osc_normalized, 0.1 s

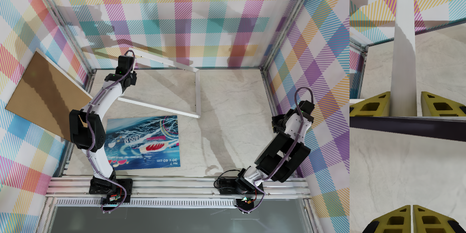R 261 -489 107, 37 -5 -93, -93 -10 -36, 0. L 521 252 221, 76 24 -61, -2 -92 -38, 27. Camera -167 -23 960, 50 3 -86, 0 -100 -3

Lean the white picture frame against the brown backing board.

[0.000, 0.000, 0.000, 0.000, 0.000, 0.000, 1.00, -0.008, 0.006, 0.002, 0.014, 0.008, -0.002, 1.00]
